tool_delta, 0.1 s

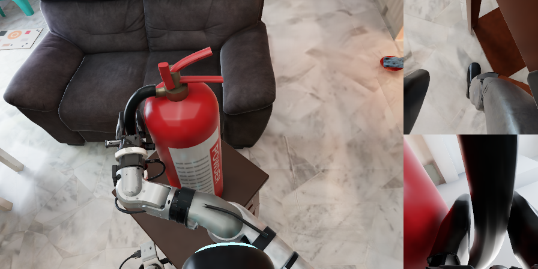R -195 447 370, -16 -14 98, -96 -22 -18, 25. L -238 1021 175, -10 89 45, 95 -5 29, 89. Camera 1579, -7 82 57, 100 8 0

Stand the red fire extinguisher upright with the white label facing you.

R501493498505493497475 L500500500
